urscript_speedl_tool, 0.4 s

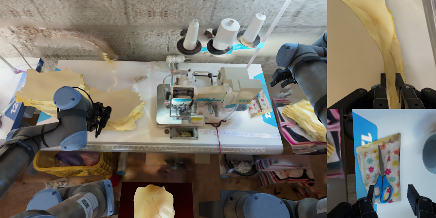R 526 714 491, -16 99 1, -99 -16 -2, 48. L -280 819 354, 5 98 17, -28 18 -94, 15. Camera 866, 1 89 45, 100 -1 0

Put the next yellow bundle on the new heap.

speedl(in_tool([0.000, 0.000, 0.000, 0.00, 0.00, 0.00]), a=5) # right
rq_move(115) # right
speedl(in_tool([0.001, -0.009, -0.021, 0.00, 0.00, 0.00]), a=5) # left
rq_move(255) # left
